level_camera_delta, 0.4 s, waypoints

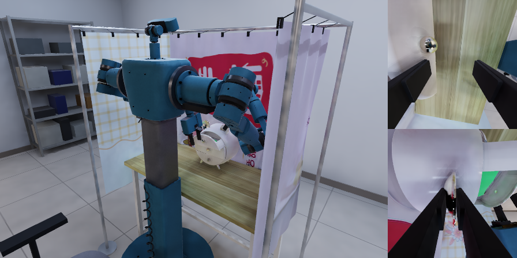R 196 480 1338, -41 85 34, -64 0 -77, 12. L 12 535 1267, 20 98 0, -57 12 -81, 60. Camera 750, 0 34 94, 100 0 0

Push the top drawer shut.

R500500500500500500496 L515503520507499499501
